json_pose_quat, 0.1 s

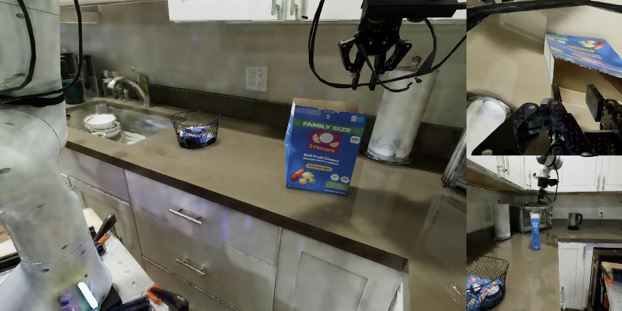R 597 -276 313, 14 8 -99, -60 80 -2, 33. Camera -25 -490 427, 63 63 -45, 71 -70 1
{"arm": {"position": [0.597, -0.276, 0.313], "rotation": [0.082, -0.318, 0.944, 0.016], "gripper": 0.033}}

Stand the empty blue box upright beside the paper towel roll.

{"arm": {"position": [0.602, -0.277, 0.315], "rotation": [0.084, -0.318, 0.944, 0.013], "gripper": 0.034}}
